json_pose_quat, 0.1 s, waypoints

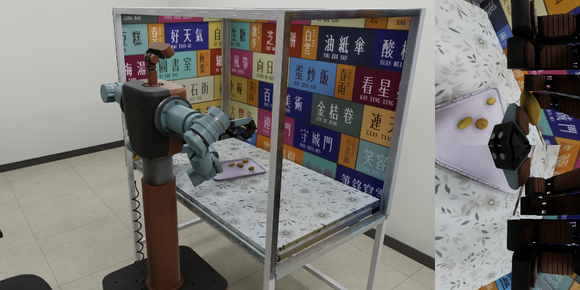R 460 -58 217, 11 -19 -98, -87 45 -18, 3, tips -66 -82 96, -68 -96 101, -42 -97 92, -14 -82 62, 5 -92 53. L 520 138 194, 50 -6 -86, 86 -7 50, 14, tips -69 84 97, -73 117 109, -43 108 98, -12 83 62, 8 92 53. Camera -723 -1440 851, 56 76 -34, 81 -59 0
{"right": {"position": [0.460, -0.058, 0.217], "rotation": [0.004, 0.512, -0.852, 0.110], "gripper": 0.003, "thumb": [-0.066, -0.082, 0.096], "index": [-0.068, -0.096, 0.101], "middle": [-0.042, -0.097, 0.092], "ring": [-0.014, -0.082, 0.062], "little": [0.005, -0.092, 0.053]}, "left": {"position": [0.520, 0.138, 0.194], "rotation": [0.198, 0.710, 0.654, 0.169], "gripper": 0.014, "thumb": [-0.069, 0.084, 0.097], "index": [-0.073, 0.117, 0.109], "middle": [-0.043, 0.108, 0.098], "ring": [-0.012, 0.083, 0.062], "little": [0.008, 0.092, 0.053]}}

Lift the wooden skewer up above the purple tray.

{"right": {"position": [0.460, -0.057, 0.217], "rotation": [0.004, 0.511, -0.853, 0.104], "gripper": 0.001, "index": [-0.068, -0.097, 0.102], "ring": [-0.014, -0.081, 0.062]}, "left": {"position": [0.519, 0.134, 0.195], "rotation": [0.206, 0.709, 0.656, 0.159], "gripper": 0.010, "middle": [-0.043, 0.107, 0.097], "ring": [-0.012, 0.082, 0.061]}}
